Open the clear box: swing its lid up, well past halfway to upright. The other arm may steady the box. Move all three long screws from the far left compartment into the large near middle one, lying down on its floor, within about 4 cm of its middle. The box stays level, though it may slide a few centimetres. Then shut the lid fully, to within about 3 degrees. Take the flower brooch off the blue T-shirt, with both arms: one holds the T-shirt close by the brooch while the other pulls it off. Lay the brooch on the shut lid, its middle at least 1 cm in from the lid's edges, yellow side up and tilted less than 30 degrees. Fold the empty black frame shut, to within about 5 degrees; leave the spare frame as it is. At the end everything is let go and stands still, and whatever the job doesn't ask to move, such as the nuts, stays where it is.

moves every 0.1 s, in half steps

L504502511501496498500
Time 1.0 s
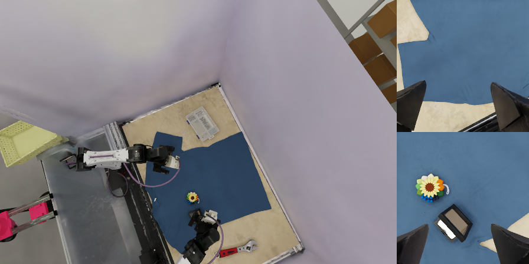C577 R508796206515577562594508467089 L460789280551585491479502402090

L507504521500492496500
L516510548501484489492
L527512571501476485492
L538510586503470477486
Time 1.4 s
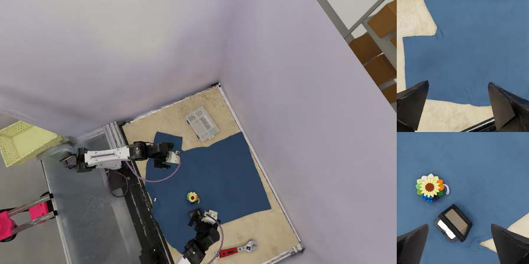C577 R508796206515577562594508467089 L460792287552585496488503401081

L548506588504470473492
L550504580504474473494
L552504584504472473492
L552504588504470473492
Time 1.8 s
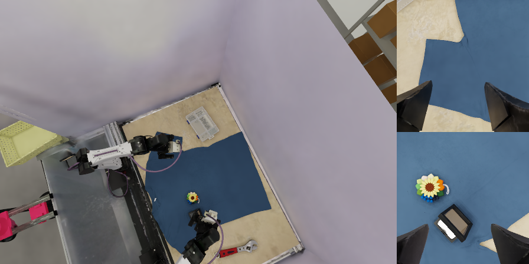C577 R508796206515577562594508467089 L464795300559581506503505400070

L551504587503470472494
L551504590503470470491
L552502593504468469492
L551500590505470471494
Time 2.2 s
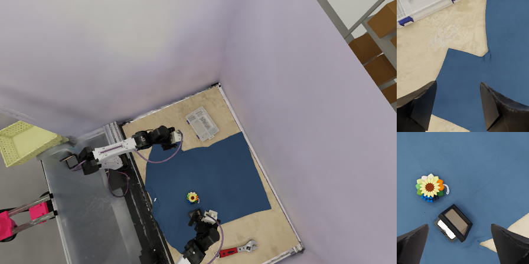C577 R508796206515577562594508467089 L468798312564575516519505402060

L552498593506468470491
L552498597506466470492
L549498595506466470494
L547496599506466470493
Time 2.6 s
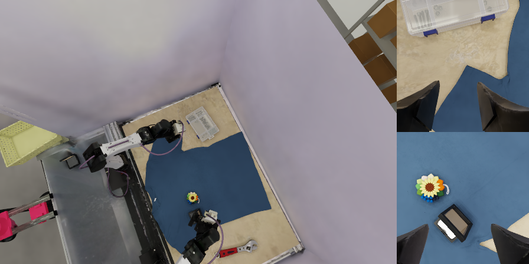C577 R508796206515577562594508467089 L473802325567570526534503406051

L546496601508466470493
L541490589507470472495
L541496576508474475500
L540496564509480478500
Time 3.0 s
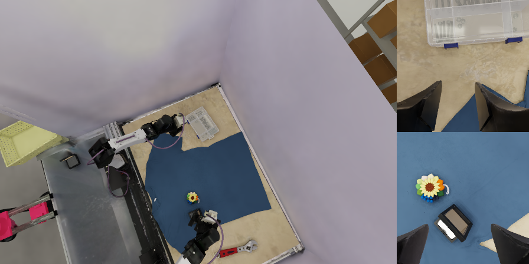C577 R508796206515577562594508467089 L477806335567565535546501411046

L541496556509484478500
L533496550507486481500
L529494541508488484500
L525492535507492486500
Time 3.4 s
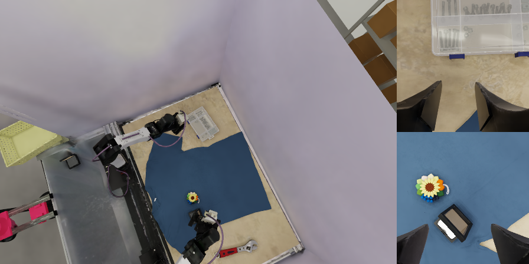C577 R508796206515577562594508467089 L480809339568563539550499413046

L524492528507494486500
L523494525506494487500
L520496523505494489500
L518500522505494489500
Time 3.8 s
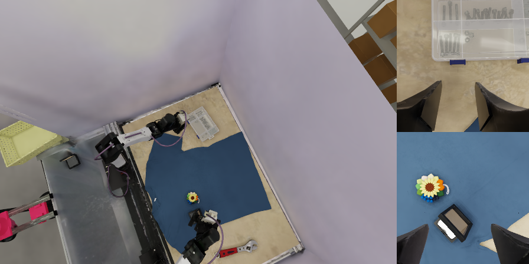C577 R508796206515577562594508467089 L481811341568561540551499414046

L516498521506496492500
L514494520506496492500
L512490517506496492500
L510488516506496492500
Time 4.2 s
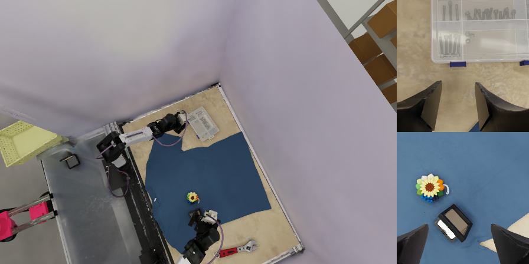C577 R508796206515577562594508467089 L482812341568561540551499414046

L510486516506496492500
L508488515504496493500
L507490512504496493500
L505494509
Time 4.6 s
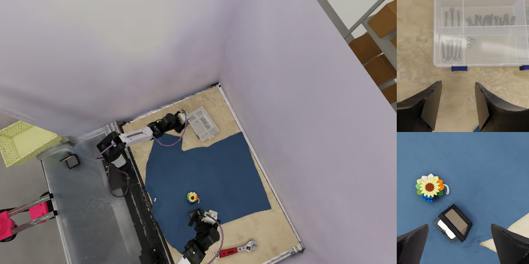C577 R508796206515577562594508467089 L483811343570558542552500414046

L504496506
hold
hold
L498504499
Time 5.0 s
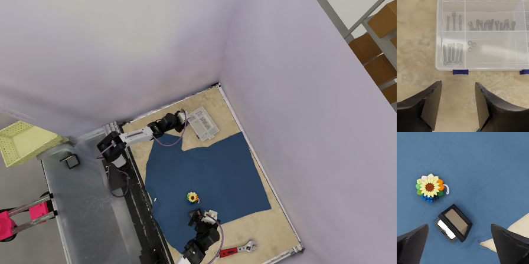C577 R508796206515577562594508467089 L484810343570557543553499415046

L498502499
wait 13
L502512501
L504522500
L510532503
L513532504
L518520509
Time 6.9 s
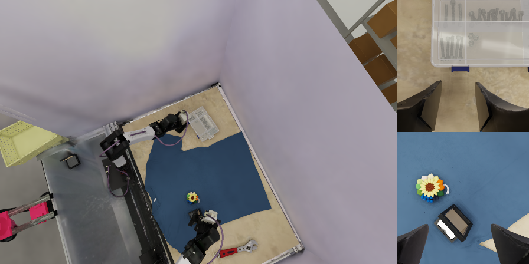C577 R508796206515577562594508467089 L483817343568561541553499415046

L521508508505500494500
L521498508505500494500
L522494509505500494500
L526494511505500494500
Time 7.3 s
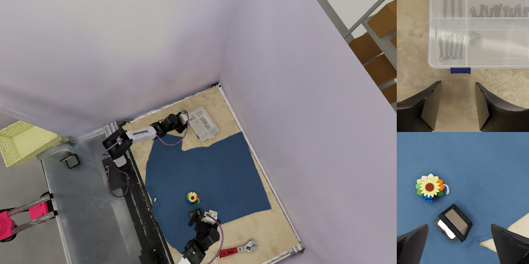C577 R508796206515577562594508467089 L484820344567561541553499415046

L529492514506500492500
L532486516506500492500
L532476516507500490500
L533468514508500488500
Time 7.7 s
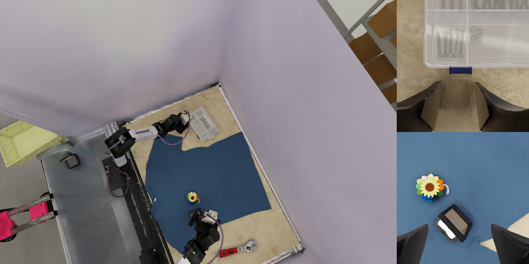C577 R508796206515577562594508467089 L484824344566563541553499415046

L530462515509500487500
L530464515508500488500
L529464514508500488500
L530466512508502488500
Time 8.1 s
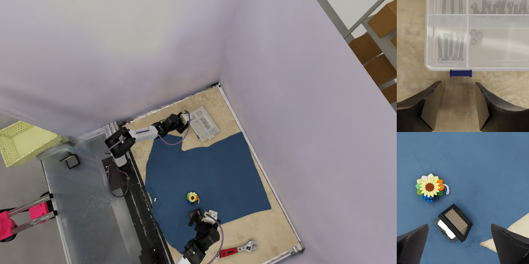C577 R508796206515577562594508467089 L485822344567562541553499415046

L525468512507500490500
L516478508505500494500
L507490504
hold
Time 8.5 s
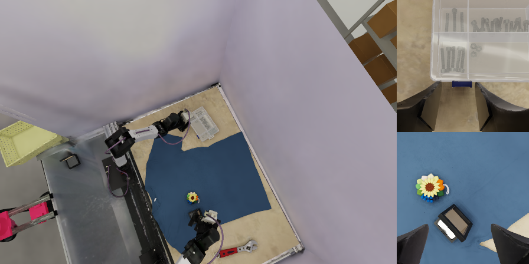C577 R508796206515577562594508467089 L487819346569558543553499415046

hold
hold
L501500498500500500495
L501500498500500500495
L501500498500500500493
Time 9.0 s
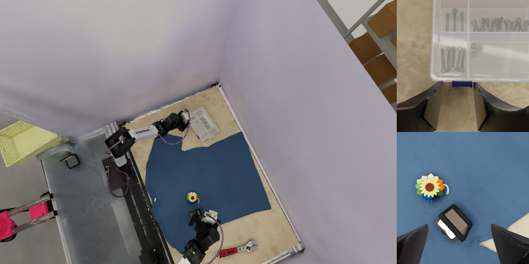C577 R508796206515577562594508467089 L487819346569558543553499416041

L501500498500500500493
L501500498500500500493
L501500498500500500493
L500500500500500500493
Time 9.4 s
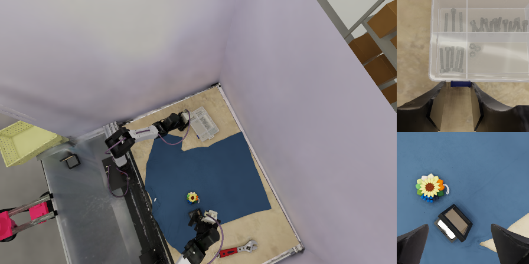C577 R508796206515577562594508467089 L488819346569558543553499415032

L498500499500500500493
L496500503500500500493
L496500503500500500493
L496502503500500500493
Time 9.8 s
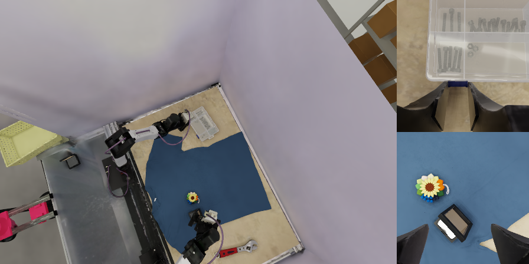C577 R508796206515577562594508467089 L488819346569558543553499415026

L498502499500500500495
L498500499500502500495
L498502499500502500506
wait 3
L494494499
L487486500
L478484500
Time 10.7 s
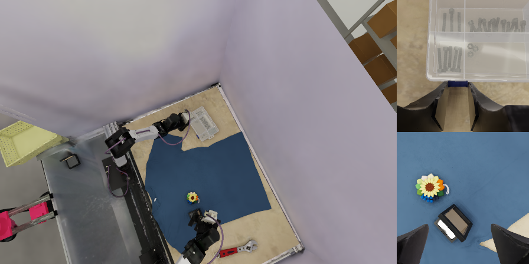C577 R508796206515577562594508467089 L488819346569558543553499415026

L471484499
L465484498
L472484497
L474484498
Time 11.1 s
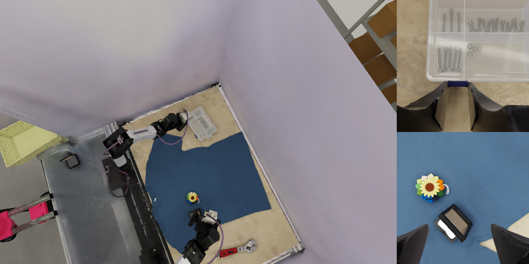C577 R508796206515577562594508467089 L485818346570558543553499415026

L474486498
L470486497
L470486498
L476488499
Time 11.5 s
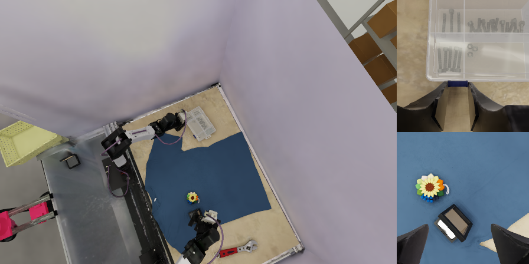C577 R508796206515577562594508467089 L483818346569558543553499415026

L483488498
L486488497
L487488498
L487488498
L487488498
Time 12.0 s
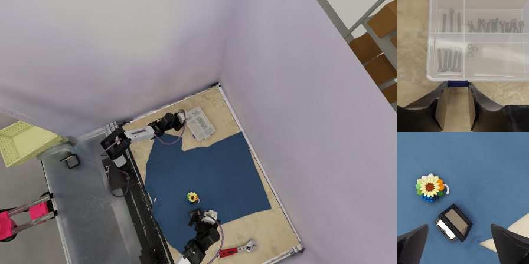C577 R508796206515577562594508467089 L482818346570558543553499415026

L489490499
L494490499
L498494499
L501496498
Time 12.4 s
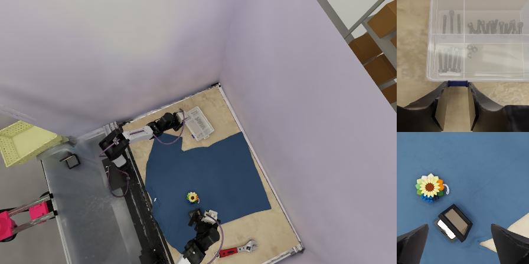C577 R508796206515577562594508467089 L480817346569558543553499415026

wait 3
L515484501503502499500
L528470503504506497500
L532452503504506496500
L535434506504506496500
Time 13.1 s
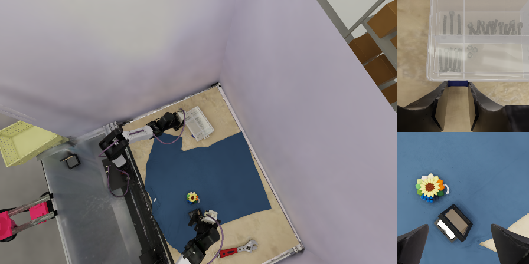C577 R508796206515577562594508467089 L480816346569559542553499415026

L540416513505504494500
L547400517506504492500
L552392521506502492500
L553396519504502493500
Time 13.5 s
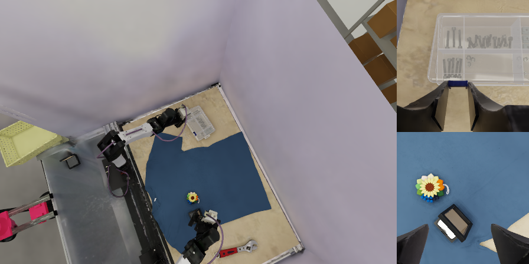C577 R508796206515577562594508467089 L485805349570558542552500414026

L553404519
L551412519
L553426519
L556442519
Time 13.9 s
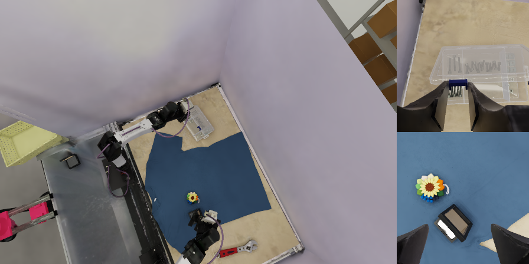C577 R508796206515577562594508467089 L491789353572554543551500414026

L561462521499500502500
L565472523
L567472526501500498500
L573470529503500495500
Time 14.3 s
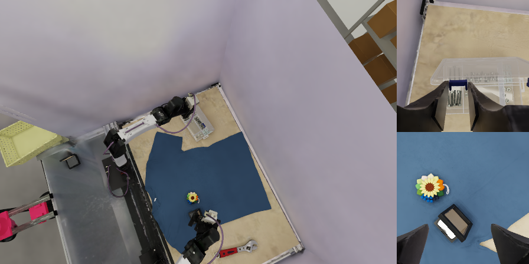C577 R508796206515577562594508467089 L498784356571556542551500414026

L574470532504498491500
L577470534505498489500
L581470535507498486500
L581472535508498484500
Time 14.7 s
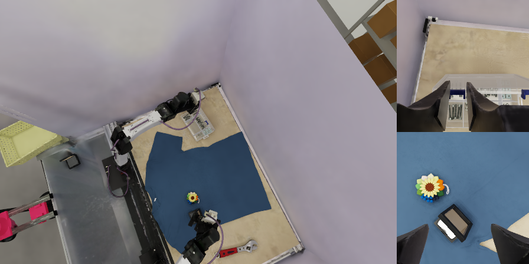C577 R508796206515577562594508467089 L506777362574550544550501414022

L574496532504498487506
L573520529502498492500
L500500500500500500500
L500500500500500500506
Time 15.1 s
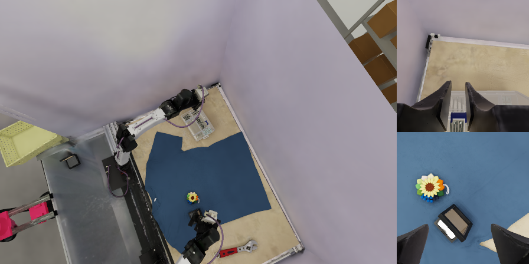C577 R508796206515577562594508467089 L511775365576546545550502414018

L494496495
L506486496
L508494497501500498506
L507494499
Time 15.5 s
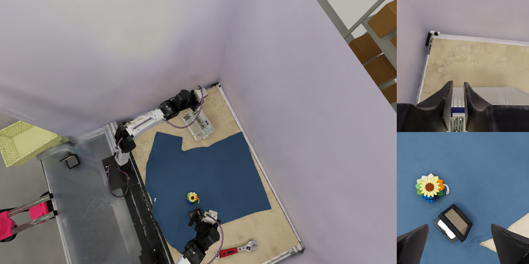C577 R508796206515577562594508467089 L511775365576546545550502413014

L507494499
L508494497499500497514
L508494497
L507494499499500497496
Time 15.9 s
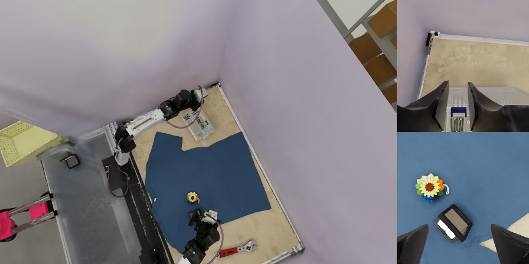C577 R508796206515577562594508467089 L511775365576546545550502413024

L506494501501498498493
L505496503501498498493
hold
L502504501498498499495
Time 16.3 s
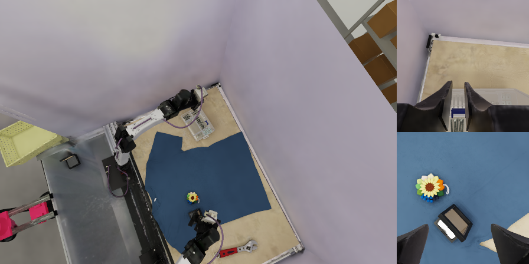C577 R508796206515577562594508467089 L511773365577545545550502413016

L502506501
L502506501
L502506501
L502504501
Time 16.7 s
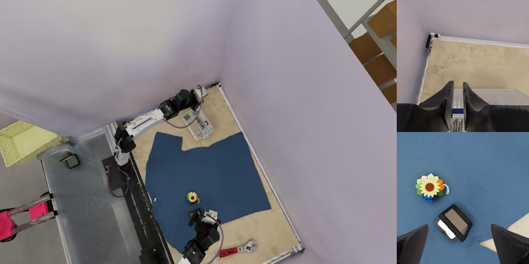C577 R508796206515577562594508467089 L511773365577545545550501414012

L491500496500500500511
L480498490500500500511
L460492478499500502523
L443490467498500504516
